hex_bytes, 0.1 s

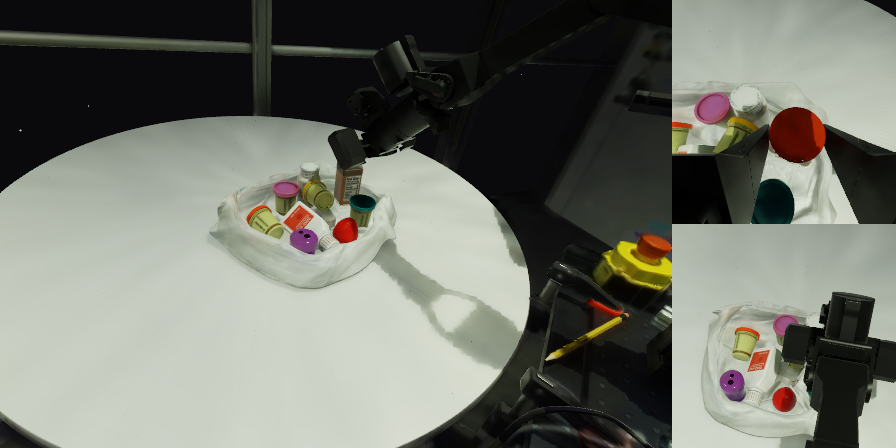R 64 283 625, -47 73 49, 72 0 69, 43. Camera 398, 7 58 82, 99 -12 0

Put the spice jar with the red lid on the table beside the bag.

8B07FB74C800800800FFF
